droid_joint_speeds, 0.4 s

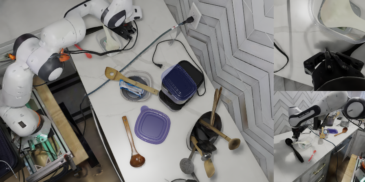R joints 12 31 2 -88 -2 122 -7, 690 159 21, 2 -1 -100, -37 93 -2, 0. Camera 322 -525 1366, 16 25 -95, 84 -54 0

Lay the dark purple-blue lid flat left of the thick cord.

[-0.14, -0.28, -0.01, -0.03, 0.04, -0.24, -0.26, 0.54]
